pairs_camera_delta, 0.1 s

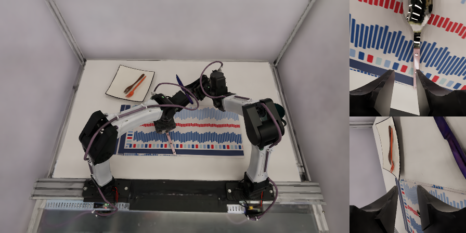R 64 -135 1039, -60 -36 72, 45 59 67, 28. L -49 59 958, -15 23 96, 95 -23 21, 30. Camera 942, 0 -49 -87

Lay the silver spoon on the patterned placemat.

R: position x=-1 y=-1 z=-4 rotation rx=+0.7 ry=-0.2 rz=+0.1 grip=-1 | L: position x=+11 y=-8 z=-1 rotation rx=+3.5 ry=+2.6 rz=-2.8 grip=+1
